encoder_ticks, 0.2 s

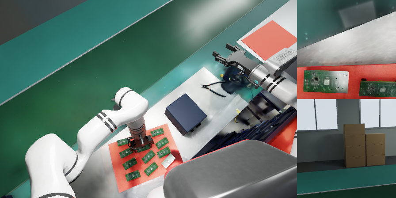R joints -10 122 -55 -105 -102 -60 119, 421 -332 239, 94 23 -25, 24 -97 -2, 64. L joints -60 -113 129 67 114 92 -240, 214 65 24, -28 1 -96, -2 -100 -1, 63. Camera 134 66 734, 36 -13 -92, -33 -94 0
1931,3436,1425,853,886,1370,3403,64,1368,765,3520,2807,3344,3098,-688,63

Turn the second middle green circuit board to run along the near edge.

1931,3436,1425,853,886,1370,3403,64,1379,766,3521,2814,3347,3092,-689,50
